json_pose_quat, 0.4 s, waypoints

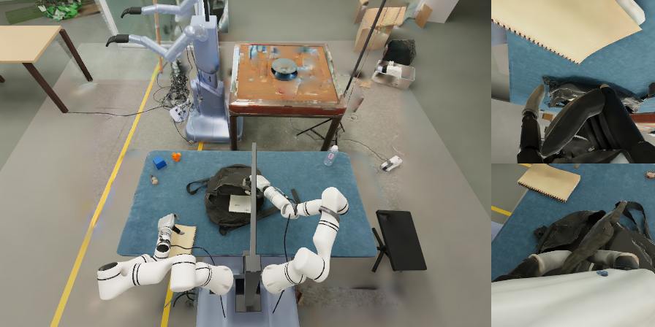R 433 2 234, -17 70 -70, 95 30 7, 18, tips 7 105 108, -4 127 138, -16 83 83, -30 82 72, -46 85 63. L 294 355 103, 20 -64 -74, 88 44 -14, 77, tips 24 75 139, 34 142 144, 36 81 84, 45 81 67, 59 83 57. Camera -191 20 1399, 57 -2 -82, -2 -100 0
{"right": {"position": [0.433, 0.002, 0.234], "rotation": [0.293, -0.533, -0.752, -0.255], "gripper": 0.018, "thumb": [0.007, 0.105, 0.108], "index": [-0.004, 0.127, 0.138], "middle": [-0.016, 0.083, 0.083], "ring": [-0.030, 0.082, 0.072], "little": [-0.046, 0.085, 0.063]}, "left": {"position": [0.294, 0.355, 0.103], "rotation": [0.268, 0.467, 0.806, -0.244], "gripper": 0.077, "thumb": [0.024, 0.075, 0.139], "index": [0.034, 0.142, 0.144], "middle": [0.036, 0.081, 0.084], "ring": [0.045, 0.081, 0.067], "little": [0.059, 0.083, 0.057]}}

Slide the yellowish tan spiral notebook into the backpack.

{"right": {"position": [0.433, 0.001, 0.234], "rotation": [0.292, -0.533, -0.752, -0.256], "gripper": 0.000, "thumb": [0.007, 0.105, 0.109]}, "left": {"position": [0.271, 0.351, 0.125], "rotation": [0.428, 0.284, 0.780, -0.358], "gripper": 0.060, "thumb": [0.023, 0.079, 0.136], "index": [0.035, 0.136, 0.144]}}
